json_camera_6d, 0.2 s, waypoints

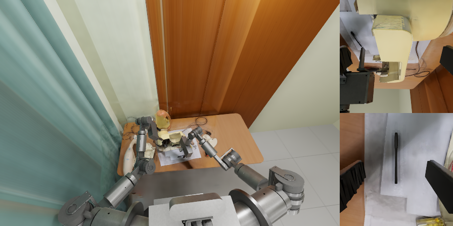R 118 380 1344, -17 67 72, -32 -73 61, 67. L -86 198 1308, 51 45 73, -22 -75 62, 96. Camera 1350, -3 -63 -77
{"right": {"position": [0.118, 0.380, 1.344], "rotation": [-0.933, 0.126, -0.338, -0.318, -0.729, 0.606], "gripper": 0.067}, "left": {"position": [-0.086, 0.198, 1.308], "rotation": [-0.831, 0.478, 0.284, -0.222, -0.754, 0.619], "gripper": 0.096}}

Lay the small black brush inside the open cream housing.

{"right": {"position": [0.116, 0.383, 1.346], "rotation": [-0.933, 0.127, -0.338, -0.319, -0.729, 0.605], "gripper": 0.057}, "left": {"position": [-0.084, 0.202, 1.312], "rotation": [-0.826, 0.489, 0.282, -0.229, -0.747, 0.624], "gripper": 0.095}}
